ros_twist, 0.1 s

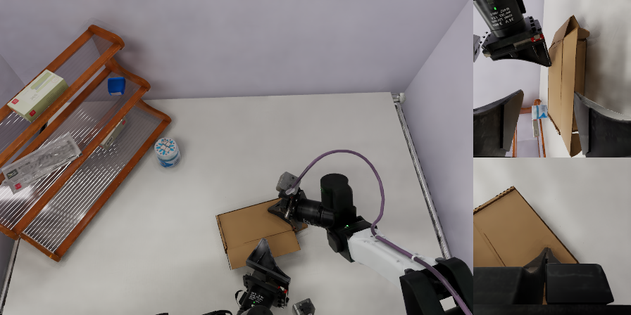R 348 -99 69, 39 82 -42, 90 -43 0, 0. L 234 -72 88, 83 -52 -21, -29 -7 -96, 74. Camera 58 13 918, 46 -3 -89, -4 -100 1

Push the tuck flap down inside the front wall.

right_twist: {linear: {x: 0.000, y: 0.000, z: 0.000}, angular: {x: 0.00, y: 0.00, z: 0.00}}
right_gripper: {position: 0.000}
left_twist: {linear: {x: -0.001, y: -0.004, z: -0.014}, angular: {x: -0.03, y: -0.01, z: -0.03}}
left_gripper: {position: 0.067}
